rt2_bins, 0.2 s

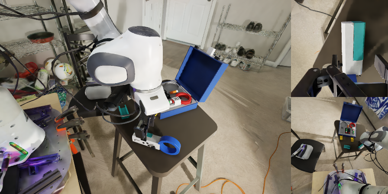R 407 -227 11, 5 -4 -100, 81 58 1, 64. Camera 223 -494 441, 41 65 -64, 86 -52 3

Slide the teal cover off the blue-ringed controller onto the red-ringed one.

0 128 127 120 128 127 129 97
